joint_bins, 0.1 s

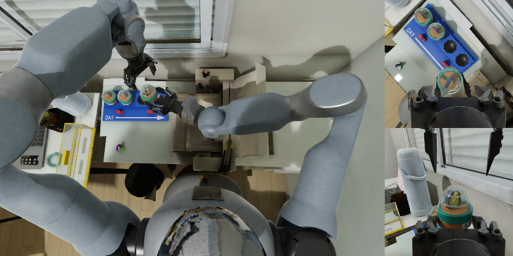R joints -143 -71 85 109 97 20 24, 458 221 203, 45 83 -32, 86 -50 -9, 64. L joints 93 72 -50 -88 126 19 -69, 472 213 294, -8 4 -100, 74 -67 -9, 80. Camera 145 9 1002, 22 5 -97, 1 -100 -5

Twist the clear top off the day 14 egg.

128 128 128 128 128 128 128 57 128 128 128 128 128 128 128 199
